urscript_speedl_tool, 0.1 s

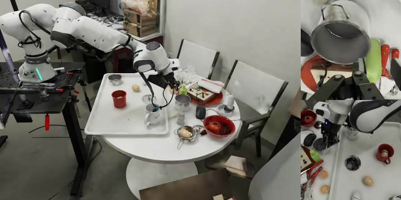R 145 702 1094, 39 89 25, -65 7 76, 36. Camera 828, 0 59 81, 100 0 0

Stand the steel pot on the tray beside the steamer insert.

speedl(in_tool([0.002, 0.002, 0.006, 0.00, 0.00, 0.00]), a=5)
rq_move(150)
